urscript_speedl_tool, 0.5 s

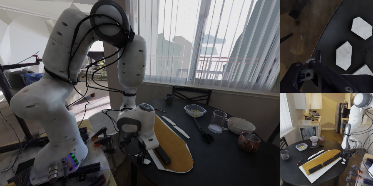R 23 603 446, -2 100 -1, 36 1 93, 77. Camera 627, 0 39 92, 100 0 0

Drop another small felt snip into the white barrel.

speedl(in_tool([0.000, -0.001, 0.000, 0.00, 0.00, 0.00]), a=5)
rq_move(34)
